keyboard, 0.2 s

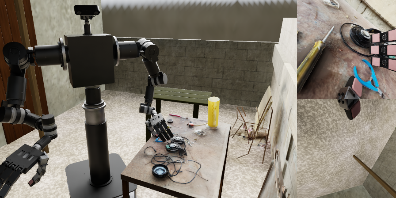R -609 761 865, 45 62 -64, -83 4 -55, 117, tips -37 84 167, 68 210 227, 66 239 203, 65 257 170. L 99 889 1560, -39 69 -61, -79 9 61, 74, tips -26 -96 159, -11 -173 182, -19 -196 158, -18 -214 128. Base. Camera 906, 0 34 94, 100 0 0

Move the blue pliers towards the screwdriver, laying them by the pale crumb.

L> f1 x7 thumb 1 0 -1 index -2 4 -3 middle -5 7 -5 ring -6 7 -5
